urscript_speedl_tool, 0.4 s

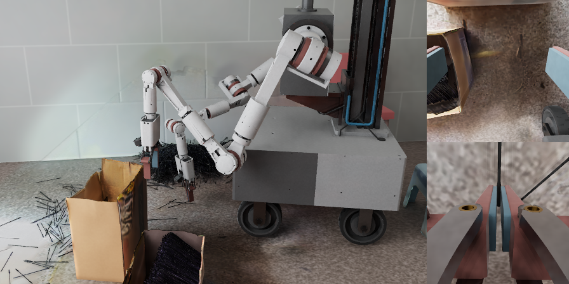R -97 907 1800, 12 99 6, -56 2 83, 3. L -201 623 1417, -3 100 2, 17 -2 99, 78. Camera 953, 0 34 94, 100 0 0

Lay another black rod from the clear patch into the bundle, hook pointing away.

speedl(in_tool([0.009, 0.016, -0.006, 0.15, -0.02, 0.91]), a=5) # right
rq_move(252) # right
speedl(in_tool([0.000, 0.000, 0.000, 0.00, 0.00, 0.00]), a=5) # left
rq_move(0) # left
